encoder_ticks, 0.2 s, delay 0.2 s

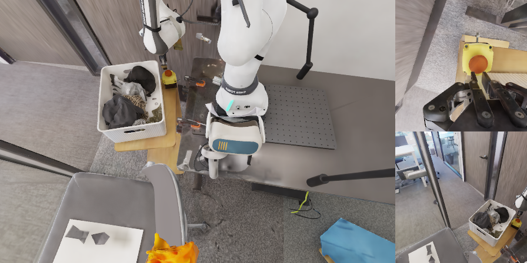R joints -26 30 -2 -149 -1 180 -48, 366 -192 164, 1 -1 -100, -34 94 -1, 16. Camera 72 482 935, 7 -39 -92, -99 -17 0
1749,2384,2026,357,2036,4092,1507,16

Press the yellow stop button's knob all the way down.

1942,2230,1935,359,1974,3861,1672,62
